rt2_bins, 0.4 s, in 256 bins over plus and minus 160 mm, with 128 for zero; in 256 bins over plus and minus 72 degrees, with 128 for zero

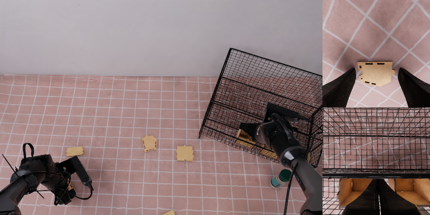R 369 -304 100, 34 -13 -93, -38 -93 0, 2. L 224 311 12, -1 1 -100, -82 -57 0, 71. Camera 18 8 939, 47 0 -88, 0 -100 1

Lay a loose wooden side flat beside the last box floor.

0 128 128 127 128 128 128 255 128 128 128 128 128 128 76
